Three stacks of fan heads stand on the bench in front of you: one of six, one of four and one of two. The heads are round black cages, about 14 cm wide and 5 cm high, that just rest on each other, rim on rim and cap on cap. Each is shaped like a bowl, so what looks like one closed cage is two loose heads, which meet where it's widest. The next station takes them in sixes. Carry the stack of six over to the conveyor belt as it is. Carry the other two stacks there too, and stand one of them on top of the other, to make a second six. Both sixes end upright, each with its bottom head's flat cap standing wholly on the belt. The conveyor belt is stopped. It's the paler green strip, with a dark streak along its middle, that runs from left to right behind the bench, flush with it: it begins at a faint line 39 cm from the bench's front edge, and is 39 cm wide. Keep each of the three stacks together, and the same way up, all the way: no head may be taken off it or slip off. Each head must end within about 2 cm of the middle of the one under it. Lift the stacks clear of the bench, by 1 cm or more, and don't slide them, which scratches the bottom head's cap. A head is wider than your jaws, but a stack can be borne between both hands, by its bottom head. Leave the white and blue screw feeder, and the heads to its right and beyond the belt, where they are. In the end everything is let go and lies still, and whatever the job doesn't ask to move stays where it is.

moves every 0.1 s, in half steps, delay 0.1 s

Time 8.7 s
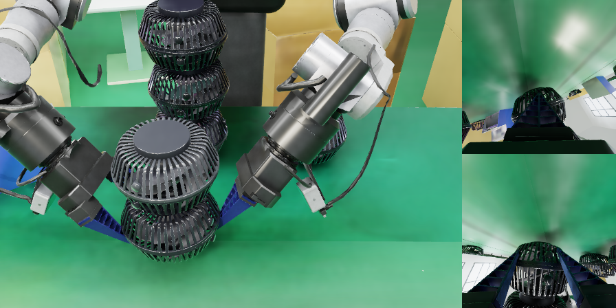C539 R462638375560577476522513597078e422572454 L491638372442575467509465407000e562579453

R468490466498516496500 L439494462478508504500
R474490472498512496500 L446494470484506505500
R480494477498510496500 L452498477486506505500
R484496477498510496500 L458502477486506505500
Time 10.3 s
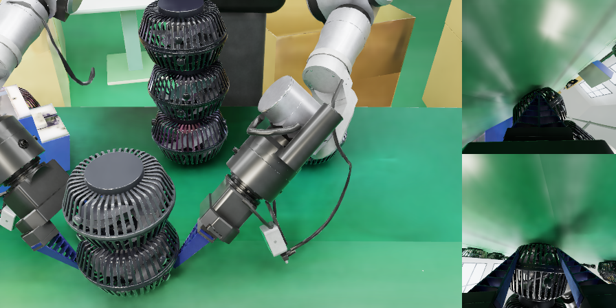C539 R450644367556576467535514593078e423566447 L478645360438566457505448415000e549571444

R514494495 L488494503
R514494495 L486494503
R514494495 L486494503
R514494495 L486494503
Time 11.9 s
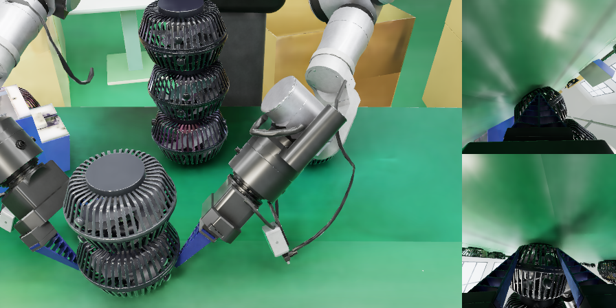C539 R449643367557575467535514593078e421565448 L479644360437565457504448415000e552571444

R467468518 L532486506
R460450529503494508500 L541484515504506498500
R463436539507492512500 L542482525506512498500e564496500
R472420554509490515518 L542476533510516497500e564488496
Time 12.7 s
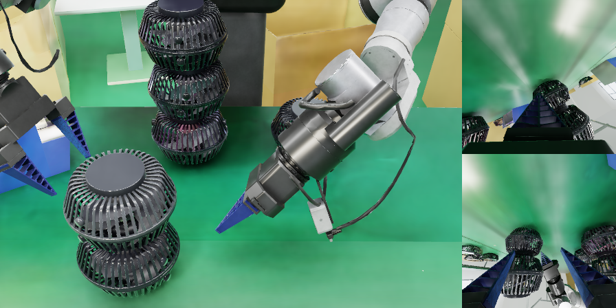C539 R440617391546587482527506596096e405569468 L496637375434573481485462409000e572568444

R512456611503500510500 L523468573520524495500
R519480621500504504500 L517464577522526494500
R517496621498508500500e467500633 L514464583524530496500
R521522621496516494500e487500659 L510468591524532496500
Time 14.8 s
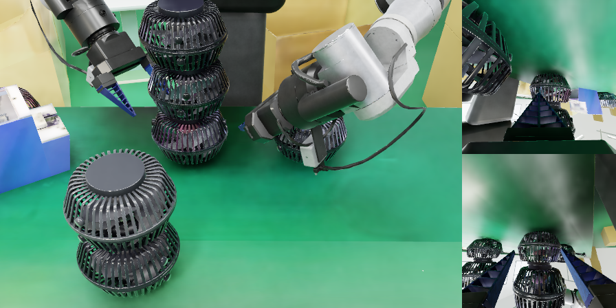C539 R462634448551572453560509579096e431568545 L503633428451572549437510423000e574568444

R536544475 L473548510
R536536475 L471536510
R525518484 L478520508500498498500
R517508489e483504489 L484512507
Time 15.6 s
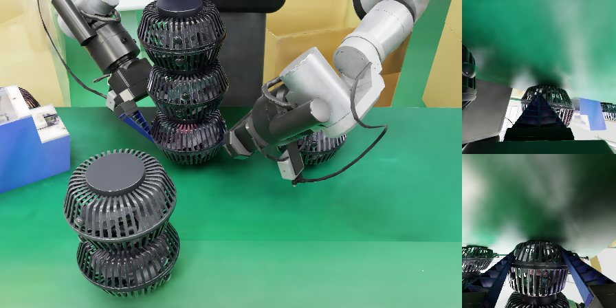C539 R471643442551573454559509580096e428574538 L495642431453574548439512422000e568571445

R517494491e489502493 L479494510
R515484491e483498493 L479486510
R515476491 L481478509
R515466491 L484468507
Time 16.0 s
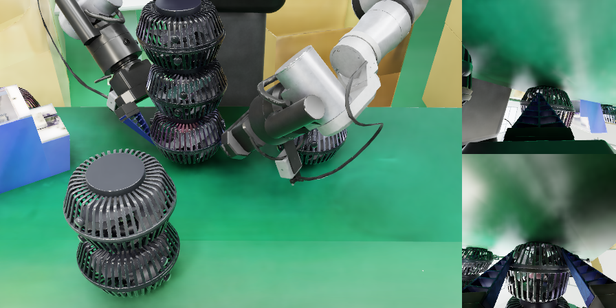C539 R471644442549574455559509580097e427574538 L495642432453575548440513421000e568571445

R513458491 L484464505
R511464491 L484468503500502506500
R511470491 L486474503
R513478491 L486482505
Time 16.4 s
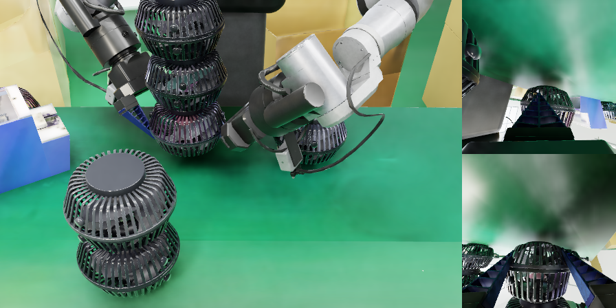C539 R471639442550574455559509580097e426573538 L495638432453574548439513422000e570570444

R511482491e490498497 L486486503
R512484493e492498497 L486490503
R511486491 L486490503
R513486491 L486490503
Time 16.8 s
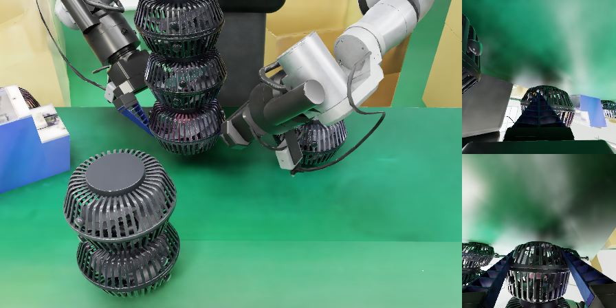C539 R471639442550574455559509580097e425573538 L495637432453574548439512422000e570570444

R513486491 L486490503
R513486491 L486490503
R513486491 L486490503
R513486491 L486490503
R513486491 L486490503
R513486491 L486490503
R513486491 L486490503
R515486487 L490490499498500504500
R519486483 L494490494
R528486470 L503492482494494504500
R535486459 L510492471490492507500
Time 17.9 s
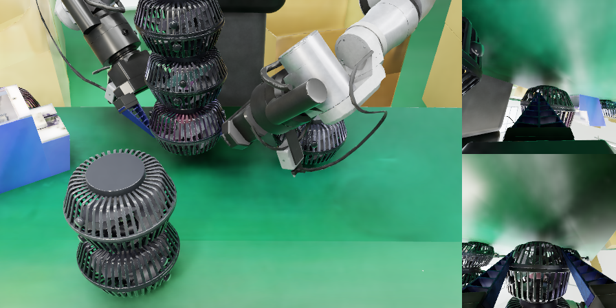C539 R472639440550574455559509580097e426575536 L496637430452575546440510420000e572570445

R546486445498498496500 L519492459484488507500
R554486436e506542439 L525494450480486507500
R557484432496496496500e503538434 L526492446480486507500
R556484434496494496500 L526492448482486507500
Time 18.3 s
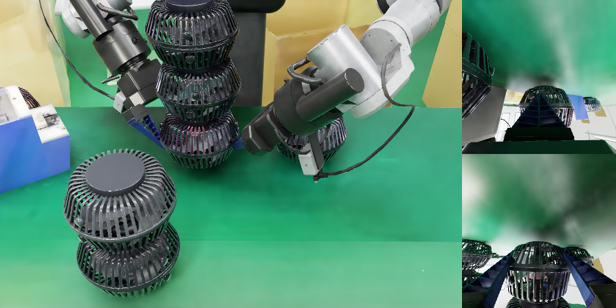C539 R479639429549575456558509581097e428582526 L503637419446578531449499414000e580569447

R552482442496496494500 L521492454484488507500
R552484442496498494500 L521492452483488509500
R556484438498498494500e503522430 L524492448481488509500
R558482440498496494500e495518426 L525492450482486507500
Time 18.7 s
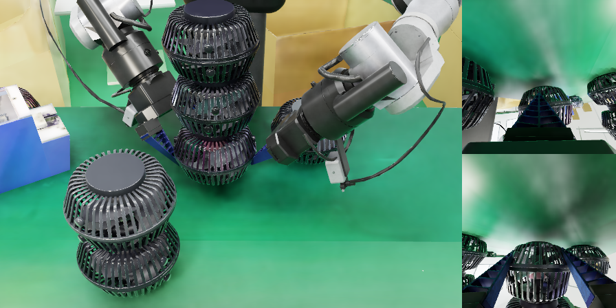C539 R487639418550575456558508581098e431587513 L511637408441579515458485410000e587569451

R556482440496496496500 L523492450484486507500
R558484438496496496500 L524492448483486509500
R556482440496496494500e507508427 L525494450483486509500
R558482442498496494500e501502426 L525494450485486509500
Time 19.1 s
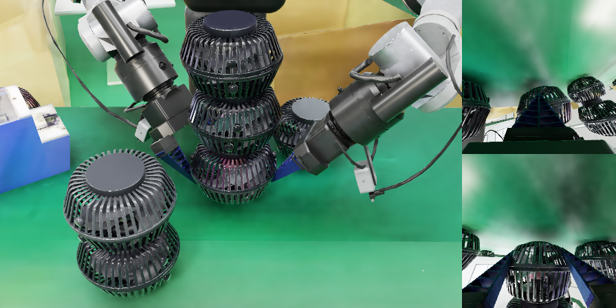C539 R495638406551574457557509582098e432590499 L518637397437578498469472409000e591569454

R558484438496496496500 L526494448485486509500
R556482440496496496500 L526492448485486509500
R558482442498498494500e513494427 L527494450485486509500e497514516
R558482440498498494500e509488421 L528494446483484509500e495516514
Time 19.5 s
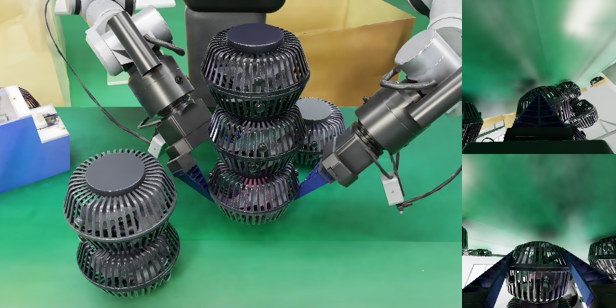C539 R503638394551574457556508582098e434590485 L527637385435574482480460411000e593570457

R554482442496496496500 L522496448483486509500
R554482442496496496500 L523496450485486509500
R558482438498496496500 L526496446485484509500
R556482444e517474429 L523496452485486509500
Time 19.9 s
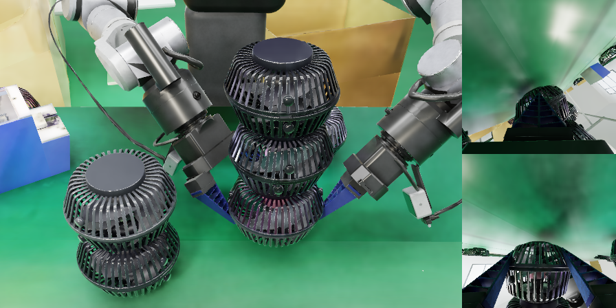C539 R510638383551575458555509583098e438586472 L534637374435568465492448415000e592572459

R556482444498498494500e513468429 L521496452485488509500
R552486446496496496500 L517498455487488509500
R539484461496498496500 L506496470492492507500
R538486467 L502500474492494507500
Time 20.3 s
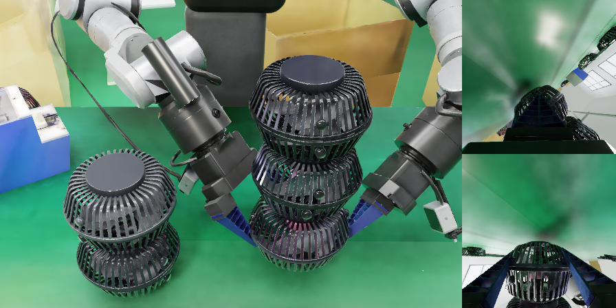C539 R517639374552575458554509584098e441581460 L541638365437562453501441420000e589573458

R538490467498498496500e513474457 L502502472490496507500
R534486474498498494500e505474462 L501500480494496506500
R527490480496498496500 L493504486496498506500
R523498484 L489508491496500504500
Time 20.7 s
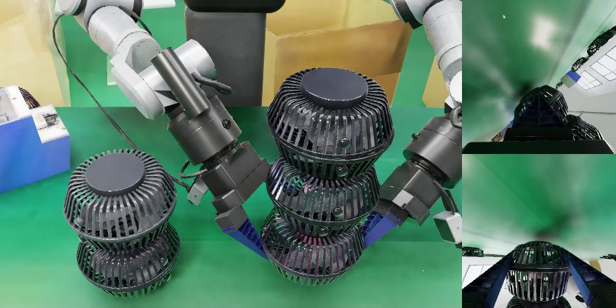C539 R520640369552575458554509584098e443578454 L544640361437558448506436423000e586573456

R523496488 L489506493
R523492490496498494500e499486484 L488504497
R522492492496498494500e495486482 L484504499
R518494495 L482504501
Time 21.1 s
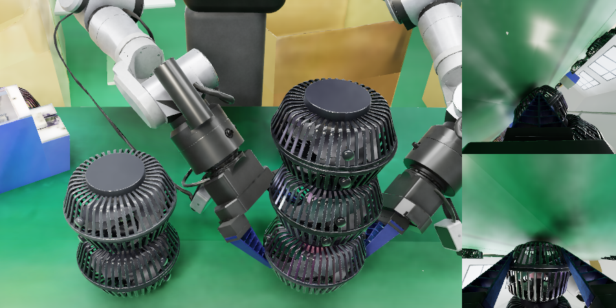C539 R521643368553574458554509584098e444576452 L545643360438558447506436423000e584573454

R518492495 L482500499
R518492495 L482500499
R520492495 L482502499
R520492497e499488488 L482502501
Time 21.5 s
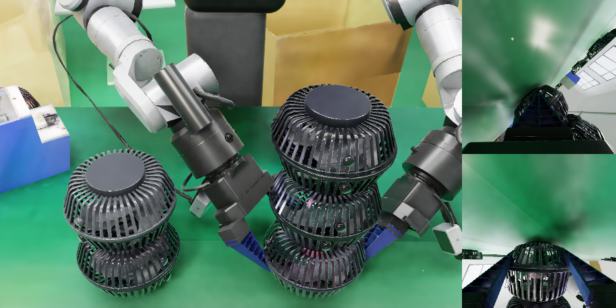C539 R521644368553574458554509584098e444575451 L545645360438557447506436424000e582573452

R518490499e497490488 L482498501
R524486496e501488486 L486494501
R520486497 L486494501
R518486499 L486492499
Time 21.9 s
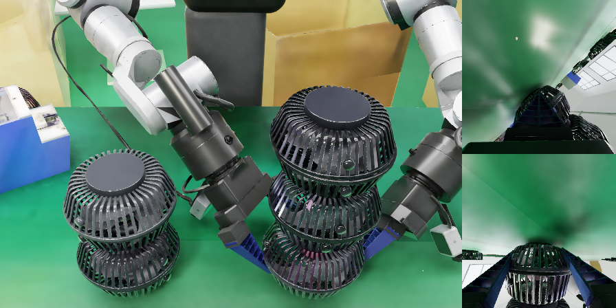C539 R521645368553574458554509584098e443575450 L544645360437557447507436423000e581572451

R518486499 L486492499
R518486499 L486492499
R518486499 L486492499
R518486499 L486492499
R518486499 L486492499
R518486499 L486492499
R518486499 L486492499
R518486499 L486492499
R508488501 L496494496
R496490506 L508498493
R494488506 L510494493
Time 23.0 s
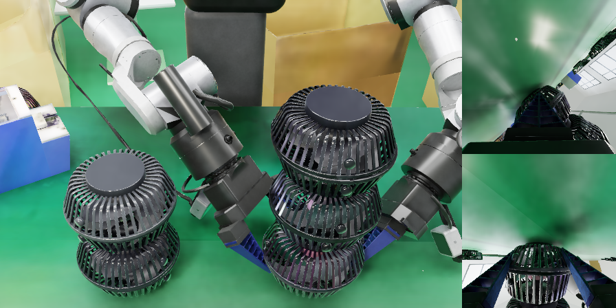C539 R521644368554573458554509584097e442575451 L544645360436557448505436424000e581572451

R494490506 L512492497
R483488521 L527482508502498502500
R472484534500496500500e445504518 L539474517504496502500
R464484553500490500500e432504527 L549462537508494501540
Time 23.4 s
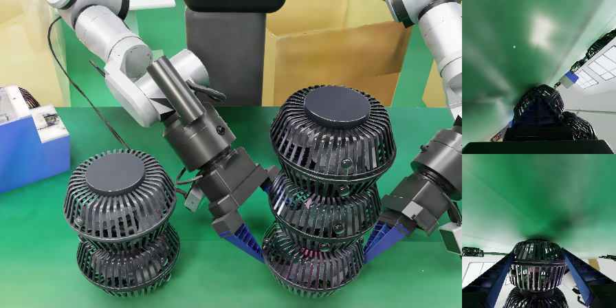C539 R517642372555572458553509584097e435576454 L550641361436557448509438422000e586571454

R463482567500488500500 L546454553512494505540
R464482585502484498488 L547448577517490507540
R466478593502478498488 L545446593523486508540
R473482596502476498494 L540450609523484506540
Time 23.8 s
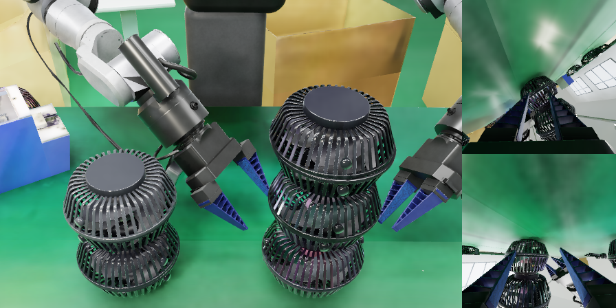C539 R508638388560572465543508590086e420576462 L560631376438560450520451415060e602570473

R480482594502478498500e449498546 L534454614523482506525
R488482589504478500500e463500543 L525468623525482508509e546464617
R494478585504478498500 L521476623525482508500e532462616
R503478576502478500500 L519488625525478508500
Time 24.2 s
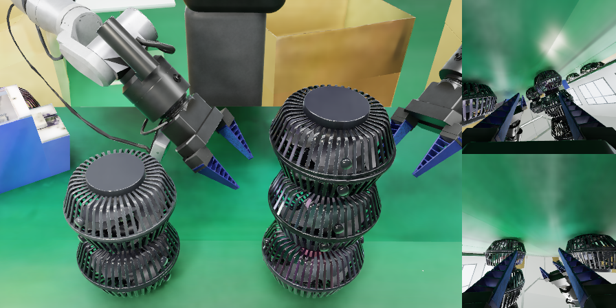C539 R506634407565572478527505596086e411575469 L567624401441566453536470412085e613563497

R507482574502478502500 L517496625525476506500
R519480573502476500500 L511508630525474506500
R521482571504476500500 L509514626523470508500
R525482568504478502500 L491514625521468509500
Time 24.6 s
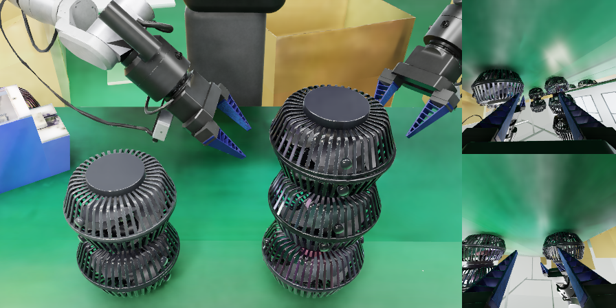C539 R508631423568573491511502599086e407573471 L570626427446570454555488418085e614552520

R523482565502480504500e506506504 L474512620519468507500
R520486553502484502500e509510507 L453506598513476507500
R517488539502490500500 L441504578506482506500e443482576
R510492525 L444502556502488504500e446494560
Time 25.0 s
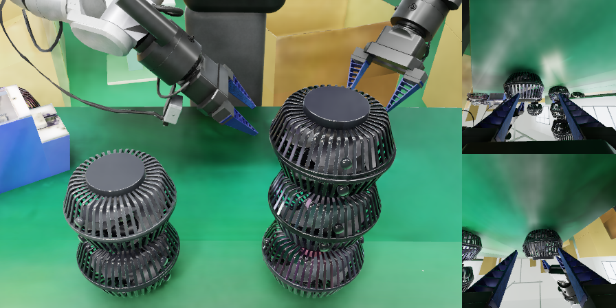C539 R512628433567575500500501600086e408574471 L562628447453573451570498429085e606545539

R509494519500496502500 L451502542502492504500
R505496512 L467502522
R506496506 L479502516500498502500
R504498502 L492500505
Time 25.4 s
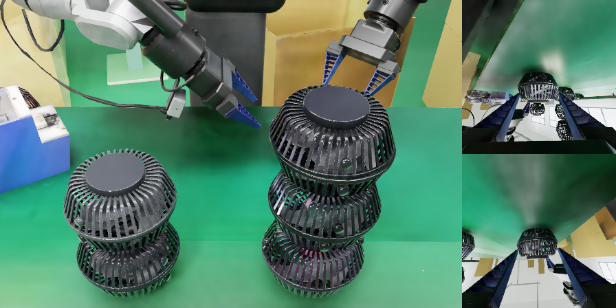C539 R513627436566575501498500600086e408574471 L555629454453573450573500432085e599544546

L496498500
hold
hold
hold
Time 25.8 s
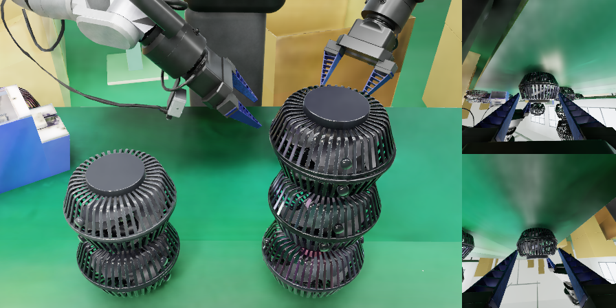C539 R513627436566575501498500600086e409575471 L554629454453573450573500432085e598545546

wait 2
R508512495500496500500 L498512496500498498500
R516526495 L493522492502498498500
R528544494500496504500 L485536485504500498500
R534554494500492504500 L483548479
R536548495 L478544475
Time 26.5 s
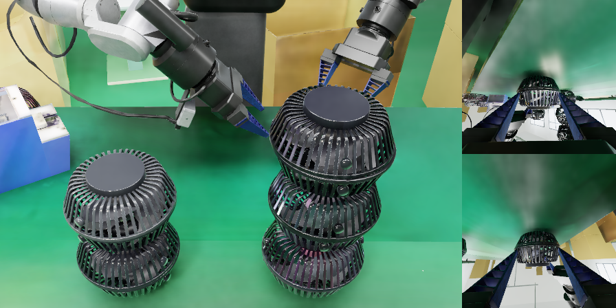C539 R519635435565576504493501600086e414577469 L552635451455574450574499432085e596552545

R534542498 L478538475
R524522502 L485520485
R516512501 L491510489
R516510499 L491512489
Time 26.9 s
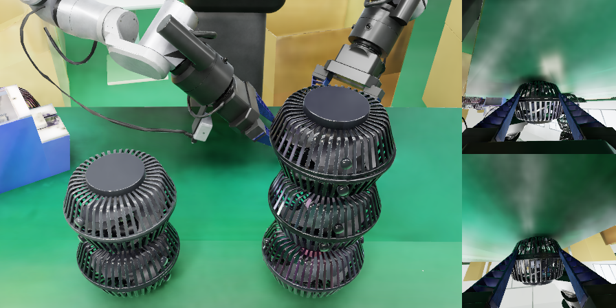C539 R524640435565576504493501600086e420580467 L549640447455574451574500432085e593559542

R520506503 L487508489
R516502505 L487504493
R512498505 L489500493
R513496507 L489496493
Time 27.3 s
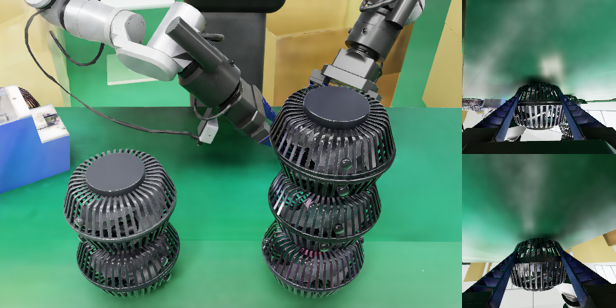C539 R526641435564577504493501600086e423581467 L548642446456575451574499433086e591562541

R511490507e510506505 L490488495
R511482507e508506505 L490478495e490502507
R513472507 L492470497
R513466507 L494468496
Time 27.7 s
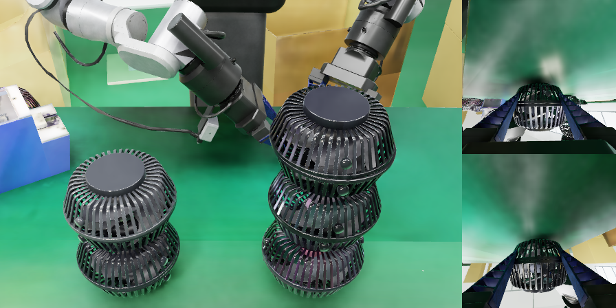C539 R526640435563578504493501600086e423581467 L547640446456576451574500433086e590562542

R508470505 L496472496
R506476506 L496478496
R506486506 L494486498
R506492506 L496492498
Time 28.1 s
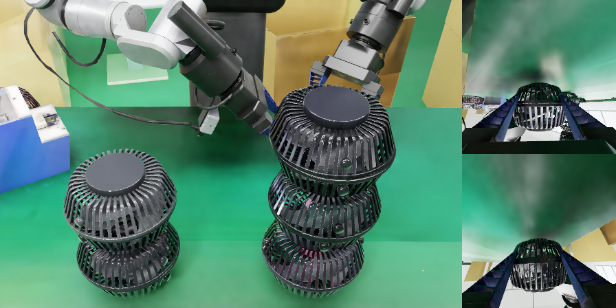C539 R527636435564577503493501600086e423580467 L548636446456575451574499433086e591560543

R506494506 L496494498
R504494506 L496494498
R504494506 L496494498
R504496506 L496494498
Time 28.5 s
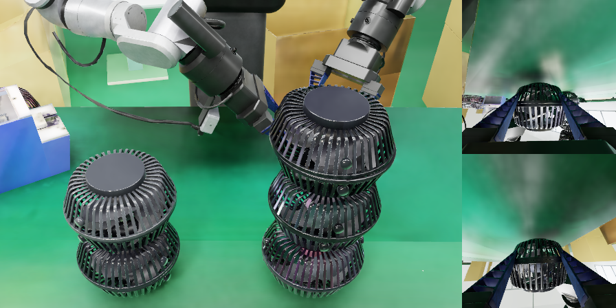C539 R527636435564577504493501600086e422580467 L548636446456575451574500433086e591561542

R504496504 L496494496
R504496504 L496496496
R504496504 L496496496
R504496504 L496496496
R504496504 L496496496
R504496504 L496496496
R496496496 L487494489
R489496489502502498500 L481494481500502500500
R470492472502504500500 L463486462498506500500
R457484459500506500500 L450478449498508502500
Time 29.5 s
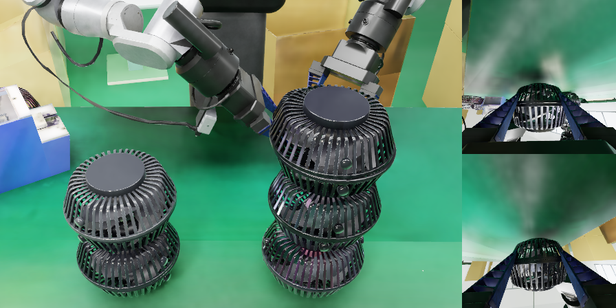C539 R524635433564577504494500600086e421579466 L545636443456576453573500431086e590564540

R468488468 L461478461496506502500
R470482470500504498500 L463474462498504502500
R464470466502506498500 L455470459500506502500
R455468455498508500500 L448458445496508502500
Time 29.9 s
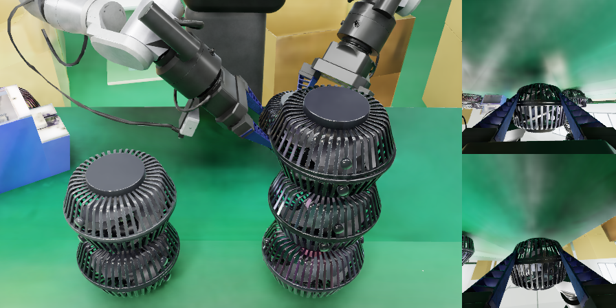C539 R516631425564576501499500600086e415576465 L537632435454576455570500429086e588573531

R450456451498506500500 L444450444498508500500
R444442444500508498500 L435436436496510502500
R442434440498508498500e473474490 L433426433496510502500
R444432444498508500500e477476490 L437428436498510500500e472548386
